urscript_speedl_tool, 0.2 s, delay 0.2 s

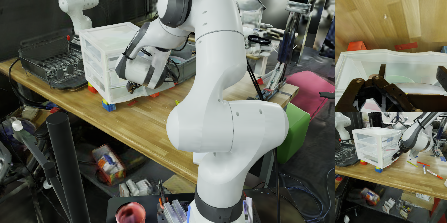R -131 687 1256, -31 81 49, -84 2 -55, 75. Camera 793, 0 54 84, 100 0 0

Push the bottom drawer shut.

speedl(in_tool([-0.002, 0.001, 0.001, 0.00, 0.00, 0.00]), a=5)
rq_move(22)
